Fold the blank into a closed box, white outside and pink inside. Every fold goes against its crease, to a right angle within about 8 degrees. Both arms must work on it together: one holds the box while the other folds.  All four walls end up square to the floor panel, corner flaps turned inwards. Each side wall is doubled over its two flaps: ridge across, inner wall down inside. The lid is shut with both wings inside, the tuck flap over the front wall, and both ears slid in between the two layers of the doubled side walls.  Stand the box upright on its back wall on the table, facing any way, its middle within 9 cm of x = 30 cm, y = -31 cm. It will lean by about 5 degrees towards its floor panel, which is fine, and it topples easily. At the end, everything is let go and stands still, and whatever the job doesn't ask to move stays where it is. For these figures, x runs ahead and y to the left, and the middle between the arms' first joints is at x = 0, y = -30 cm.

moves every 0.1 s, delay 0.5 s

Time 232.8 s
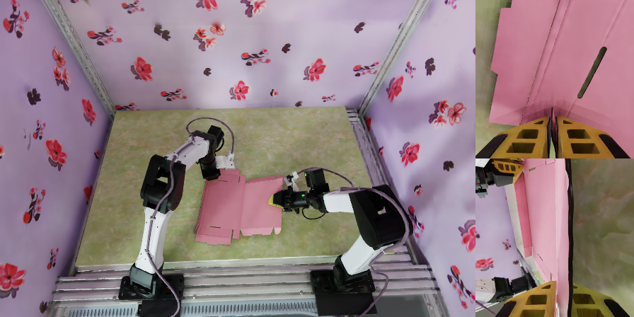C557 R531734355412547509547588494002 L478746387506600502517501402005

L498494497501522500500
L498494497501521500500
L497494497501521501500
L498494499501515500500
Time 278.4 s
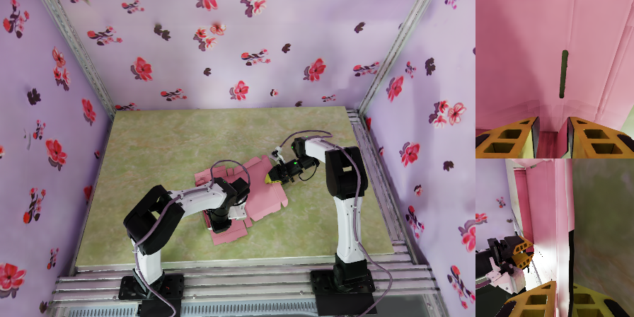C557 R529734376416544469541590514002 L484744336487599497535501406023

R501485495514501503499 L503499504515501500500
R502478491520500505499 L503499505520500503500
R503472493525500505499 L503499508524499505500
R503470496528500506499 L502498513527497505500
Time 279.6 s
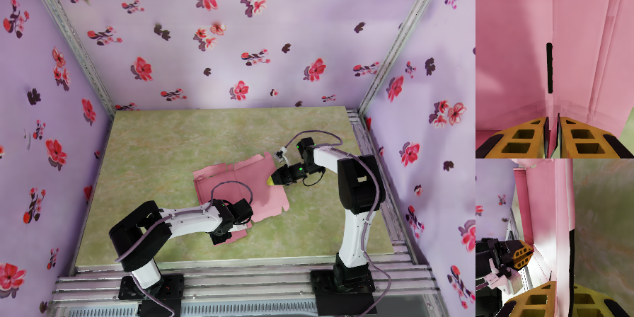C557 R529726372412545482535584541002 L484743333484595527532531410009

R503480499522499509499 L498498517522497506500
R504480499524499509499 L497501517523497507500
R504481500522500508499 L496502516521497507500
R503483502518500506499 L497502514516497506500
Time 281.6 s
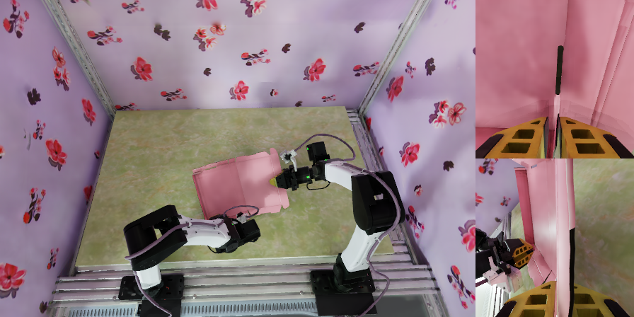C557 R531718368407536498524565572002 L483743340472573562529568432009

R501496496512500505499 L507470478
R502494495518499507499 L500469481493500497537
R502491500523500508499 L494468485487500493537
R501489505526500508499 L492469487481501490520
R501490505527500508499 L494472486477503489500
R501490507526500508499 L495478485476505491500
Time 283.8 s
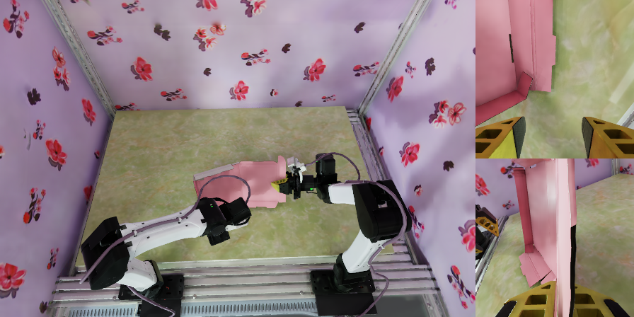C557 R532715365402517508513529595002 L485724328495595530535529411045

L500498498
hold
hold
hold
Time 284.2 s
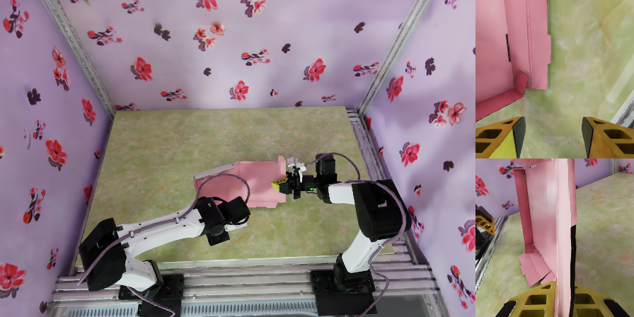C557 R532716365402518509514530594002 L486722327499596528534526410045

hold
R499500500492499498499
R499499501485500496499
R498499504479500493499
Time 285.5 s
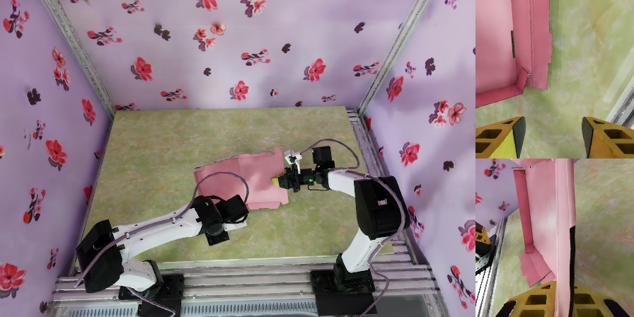C557 R532718370405532504523557579002 L486722326500597526534524409045

R494514496470498492499 L519506516495501496500
R494516495469499492499 L522511515493502497500
R495517495470499493499 L523513512493503496500
R495517492472499493499 L522512510493504496500
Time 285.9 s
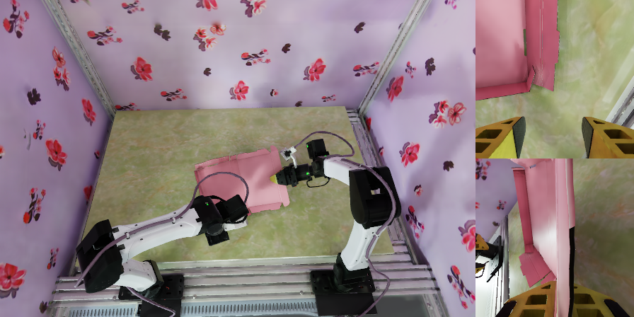C557 R532721373408539496528572563002 L486721326500597526534524409045

R495515491475498493499 L520510508494504496500
R495511488481497495499 L516509505496503497500
R496510487483497495499 L514509503496503497500
R496509488485497495499 L512509503496503498500
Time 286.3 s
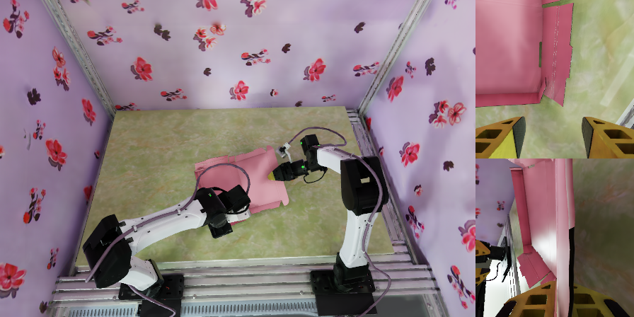C557 R531726377411543487534583545002 L490722332502597523537521409045

R495508491486497495499 L513509504496503498500
R495509492486497495499 L513509505496502498500
R495509492486497495499 L513510504496502497500
R495509491487497495499 L512510504496502498500
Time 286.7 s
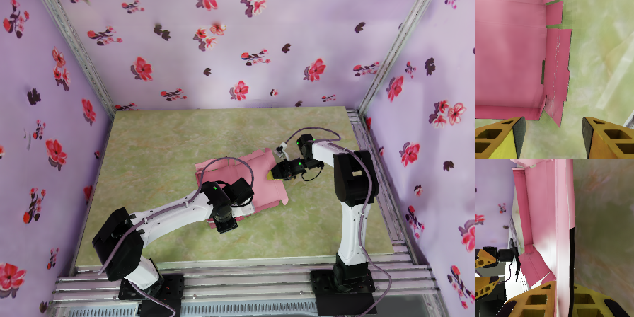C557 R530730378412543480537588530002 L493722335505598520536517408045

R496506490490496496499 L510509502496502498500
R496504490493496497499 L509508500497503499500
R496503489494496497499 L507508499497502499500
R496502490495496497499 L506508499497502499500
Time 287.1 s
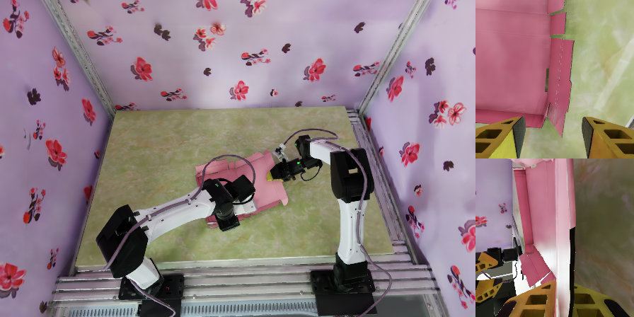C557 R530733379413543476539590521002 L495723337507598519536515408045

R496501490496496498499 L506508499497502499500
R496501490496496498499 L506509499498502499500
R497501491497497498499 L505507499
R498500493497498499499 L504504499
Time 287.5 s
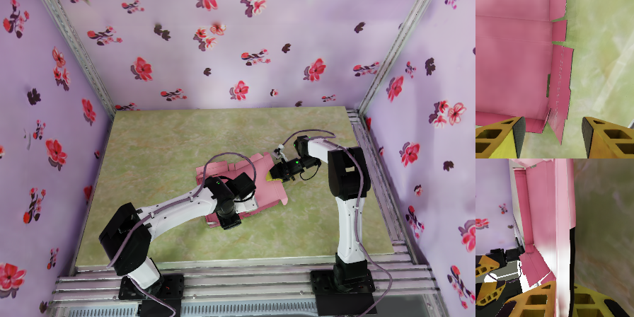C557 R530734379414543474540590516002 L496723338508598518536514408045

R500500496 L502503499
L500503498
L499503498
R500498501 L498502498
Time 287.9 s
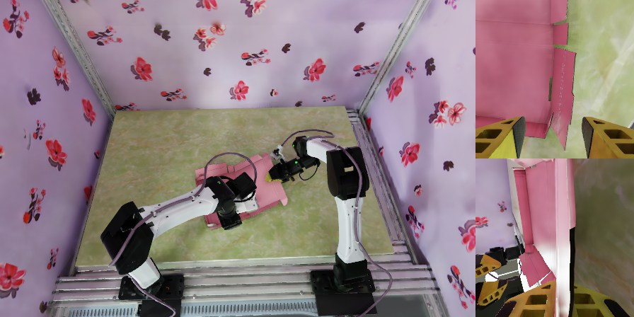C557 R529734377415544471541590515002 L497724338509598516535512407045

R500498502 L498502498
R500498502 L498502498
R500498502 L498502498
R500498501 L498502498
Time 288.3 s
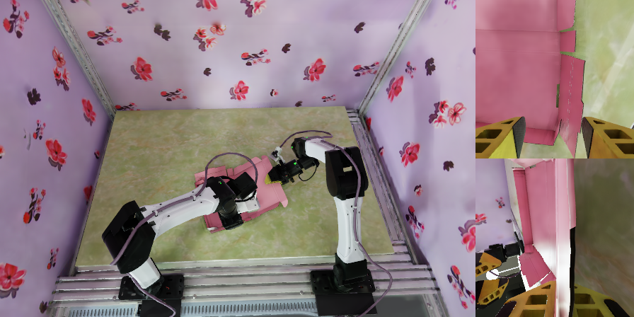C557 R529735376416544469542590514002 L498725338510598516535512407045

R500498502 L498502498
R500498501 L498502499
R500498501 L498502499
R500498501 L498501499
hold
R499498501
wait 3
L513504505495500500500
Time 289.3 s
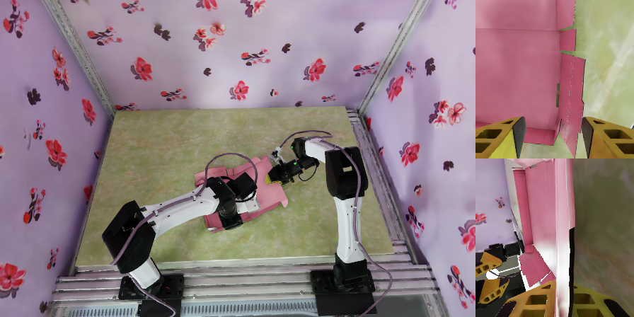C557 R529735376416544469542590514002 L498725338509598516535511407046

L526509509490500499500
L533510512489501498500
L538507513487501496500
L537504512486501496500
L535503511486501496500
L522508504490501497500
L508512497493501499500
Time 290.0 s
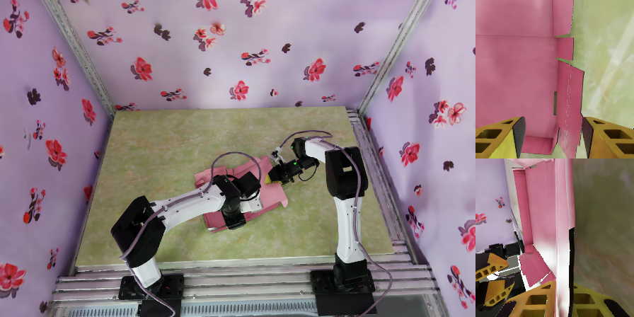C557 R529735376416544469542590514002 L503730340508599509534506406046

L501514495495500500500
L501516497497500500500
L500519498497500500500
L501514499
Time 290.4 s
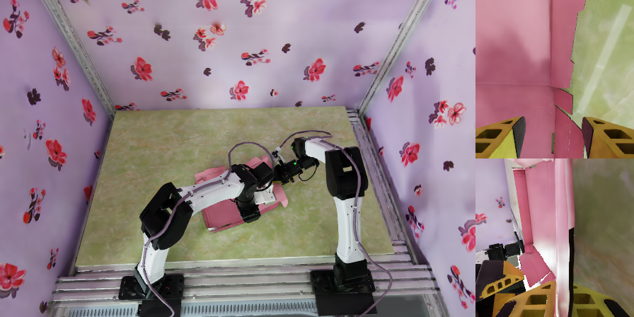C557 R529735376416544469542590514002 L514733345512599499534495406046

L503511500
L503510501
L503512500
L502514499
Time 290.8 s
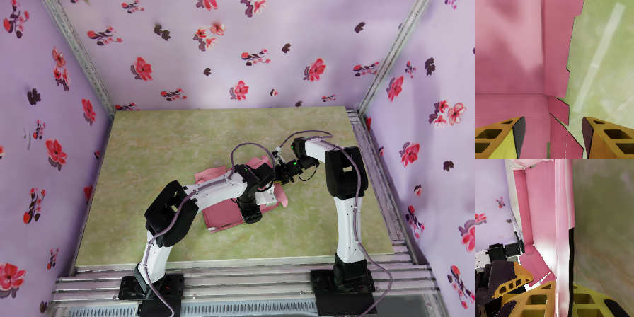C557 R529735376416544469542590514002 L514737343511599496534492406046

L502514499
L502511499
L502507500
L502505500
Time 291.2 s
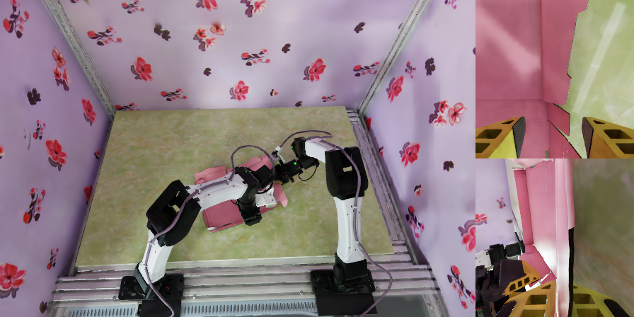C557 R529734376415544470541590514002 L514739344512599496534492406046

L502504499
L501504499
L501504499
L501504499
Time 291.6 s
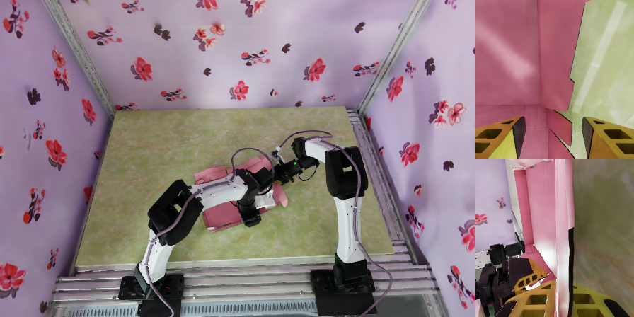C557 R529734376415544470541590514002 L514741344512599496534492406046

L500502500
L500501500
hold
hold
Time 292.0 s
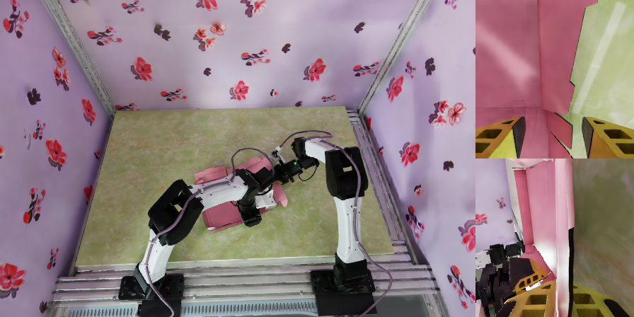C557 R529734376415544470541590514002 L515742344512599495534492406046

L498500505
L497499509
L496499513
L496498514
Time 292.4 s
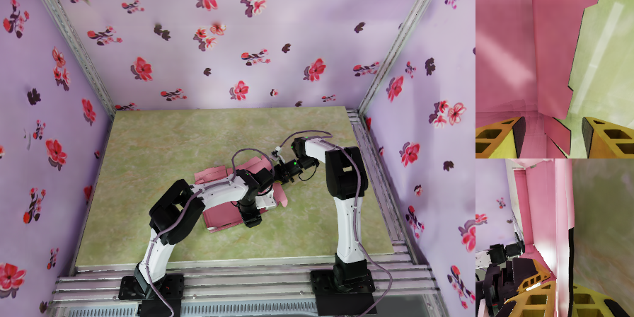C557 R529734376415544470541590514002 L515742343513599495534491406046

L500496511
L502493510
L503492510
L502492510
L501493511
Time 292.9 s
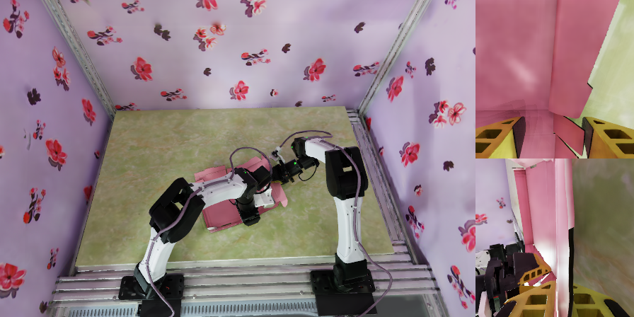C557 R529734376415544470541590514002 L513744346512599494535490407046

L500493510
L500493509
L500493506
L500493503
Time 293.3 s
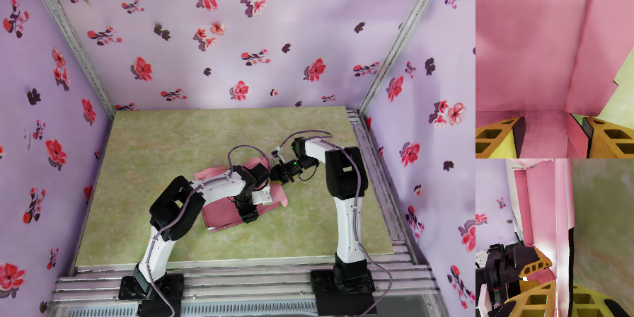C557 R529734376415544470541590514002 L512744349513599495535490407046

L501493501
L501493501
L501493501
L501493501
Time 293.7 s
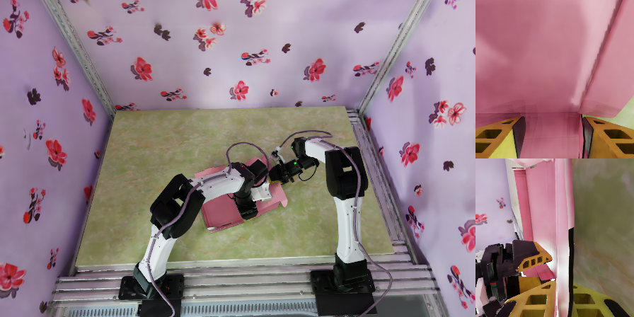C557 R529734376415544470541590514002 L512744352513599495535491407046

L501495501
L500497499
hold
hold
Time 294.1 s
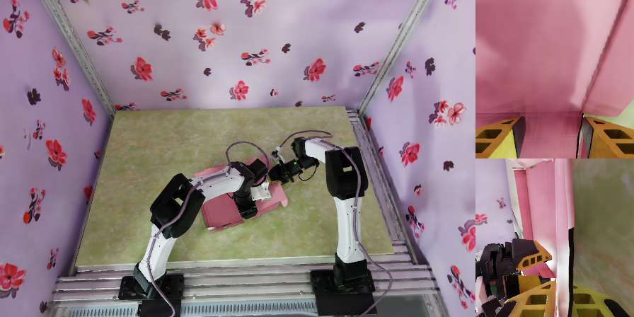C557 R529734376415544470541590514002 L512743352513599495534491407046

hold
hold
hold
L501499497
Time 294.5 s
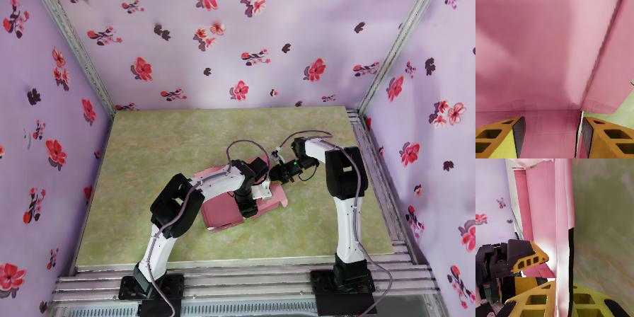C557 R529734376415544470541590514002 L512742352513599495534490406046

L500498494
L500489494
L499479495
L498469497
L500461498
L495462510505500498500
L488466519508500498500
L484469528511500498500
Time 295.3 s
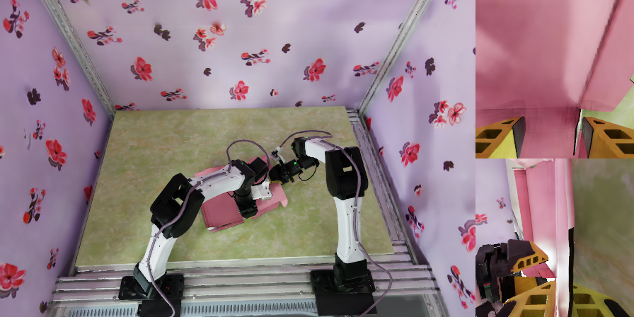C557 R529734376415544470541590514002 L511742351512599493534490407046

L480470537514499499500
L481474544515500500500
L483478547514501500500
L488481539512501500500
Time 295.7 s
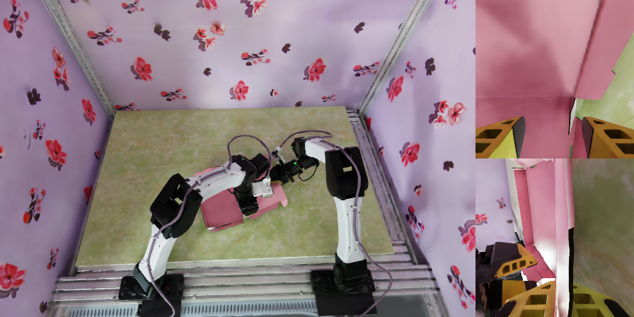C557 R529734376415544470541590514002 L511736352512599493533490406046

L487489539510501502500
L486498539508501504500
L487503534507501505500
L484505535506500505500
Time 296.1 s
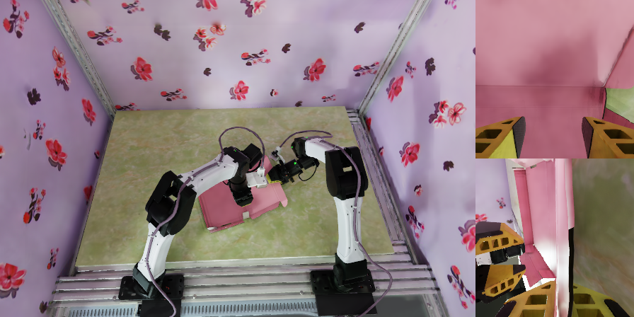C557 R529734376415544470541590514002 L506732363513599501535497406046

L485503533506501505500
L487501535507501504500
L489500525506500504500
L489501520505500504500
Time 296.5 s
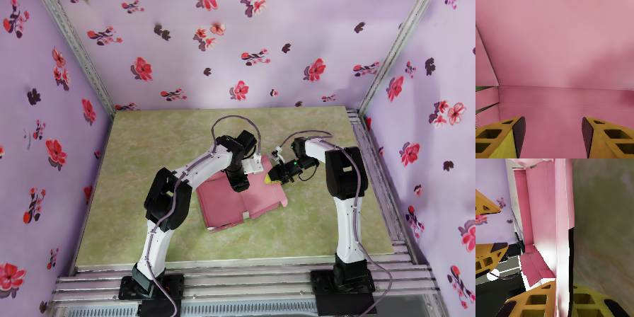C557 R529734376415544470541590514002 L504729375514599509535504406046

L491501518504500504500
L492501520504500504500
L491502519504499504500
L490502516504499504500
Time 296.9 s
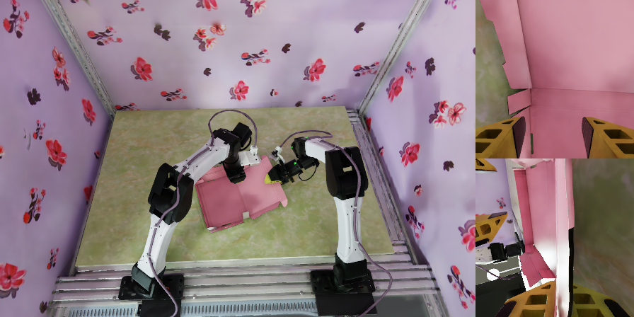C557 R529734376415544470541590514002 L500730384513598513534508406046

L490502513504499504500
L491501514504500504500
L492501515504499503500
L492501514504499503500
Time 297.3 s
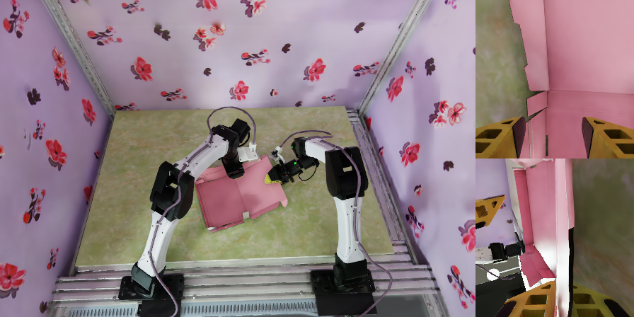C557 R529734376415544470541590514002 L500730389512598515534510406046

L492501511503499503500
L494501508503499503500
L495500507503499503500
L495501506502499503500
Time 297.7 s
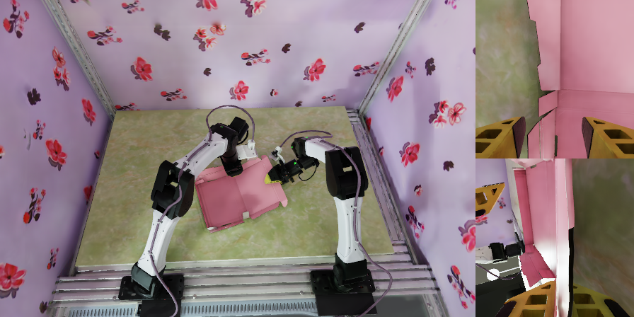C557 R529734376415544470541590514002 L499730391511598516533511406046

L495501506502499503500
L496501505502499502500
L496501503
L497500502
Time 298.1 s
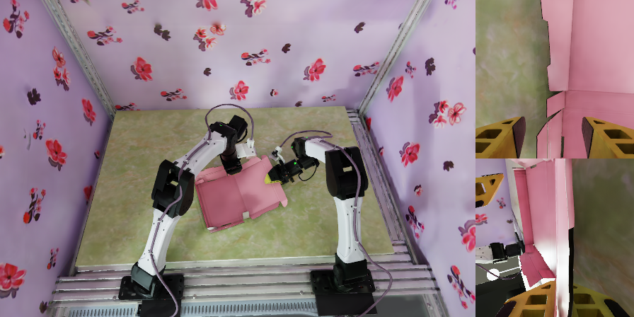C557 R529734376415544470541590514002 L498730392511598516533512406046

hold
hold
hold
hold
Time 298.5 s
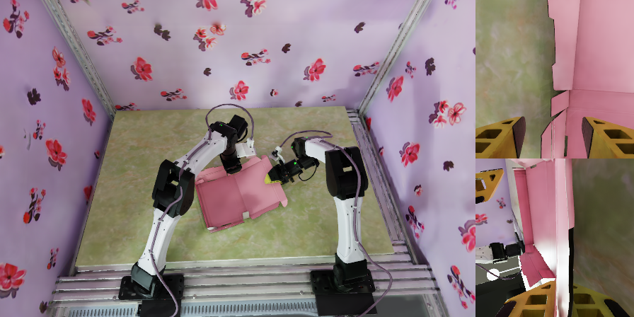C557 R529734376415544470541590514002 L497730394509598518533514407046

L500508499
L501516500500501501500
L501521501
L502521503
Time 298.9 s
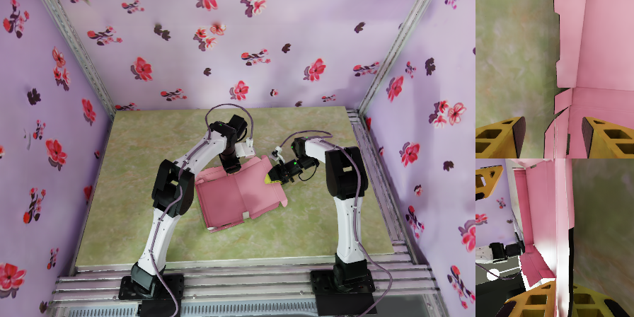C557 R529734376415544470541590514002 L496730394508598518534514407046

L503521503
L503517503
L503515503
L503513503500500500500
L503515502
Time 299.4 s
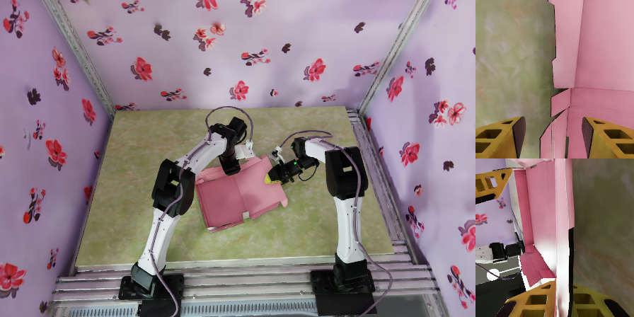C557 R529734376415544470541590514002 L496734393507598518533514407046

L502516501
L502516501
L502513501
L502511501
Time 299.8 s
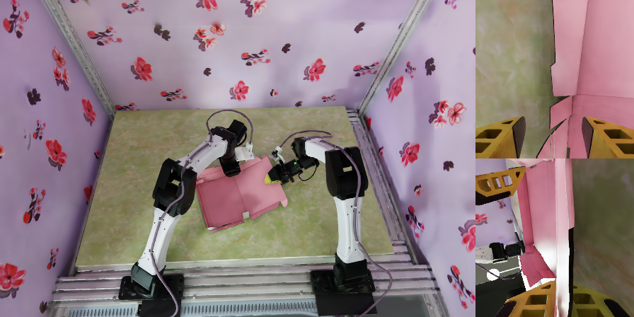C557 R529734376415544470541590514002 L496737394507598518533515407046

L502509500
L501508500
L501508499
L501507499
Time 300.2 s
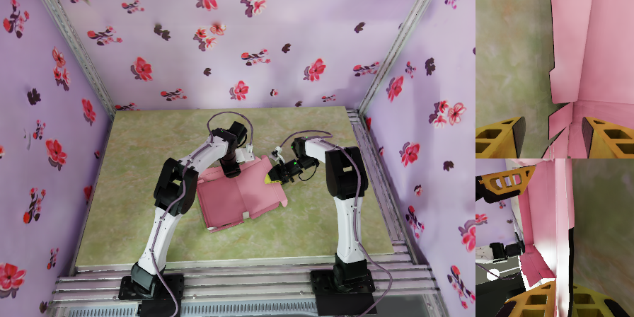C557 R529734376415544470541590514002 L496740394507598517533514407046

L501505499
hold
hold
hold
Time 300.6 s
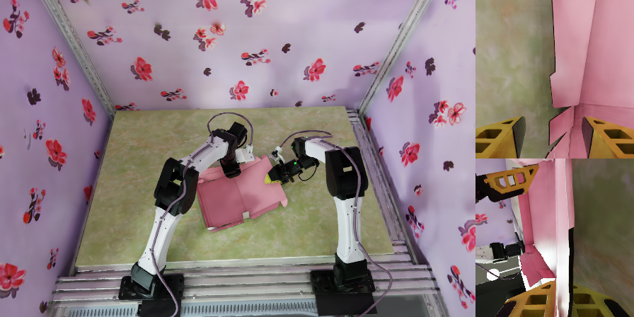C557 R529734376415544470541590514002 L496741395507598518533514407046

hold
L501499495
L502499492
L503498489
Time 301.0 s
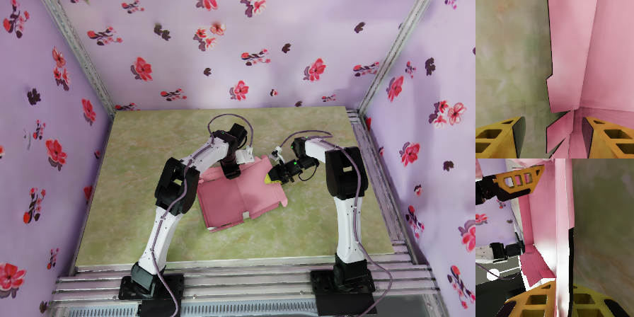C557 R529734376415544470541590514002 L496742395507598517533514407046

L506493489
L506489491
L507488489
L507489487
L508489486
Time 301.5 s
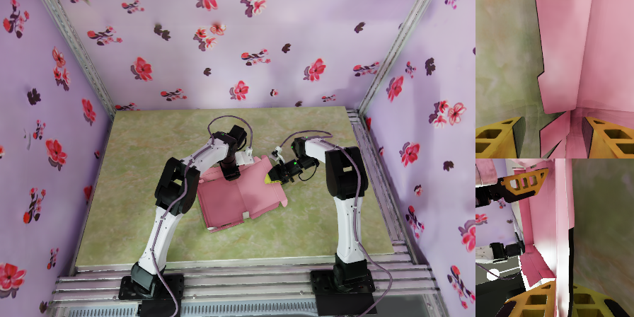C557 R529735376416544469542590514002 L495745393506599516533513406046

L509489484
L509489482
L509489481
L508490483
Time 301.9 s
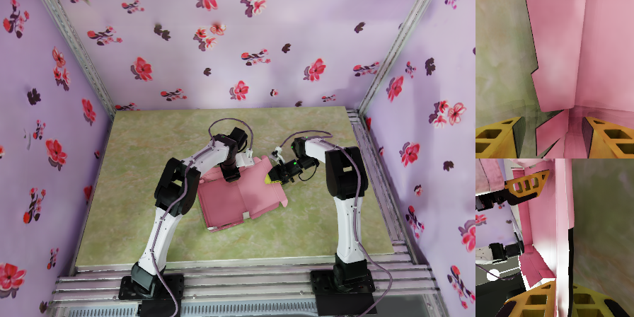C557 R529735376416544469542590513002 L496745393505598519533516407046

L507490485498501498500
L506489487498501498500
L506489487498501498500
L506489487497501498500
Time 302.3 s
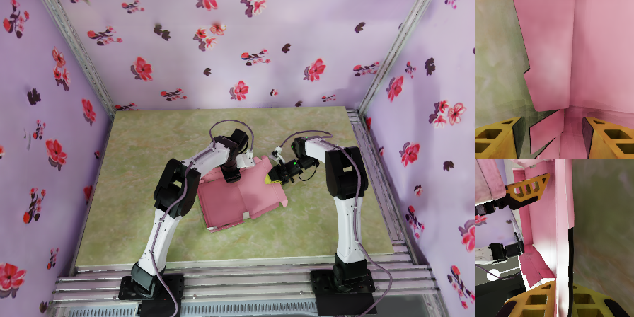C557 R529735376416544469542590514002 L496745391504598520533517407046

L506489487497501498500
L505490489
L503490492
L501491497
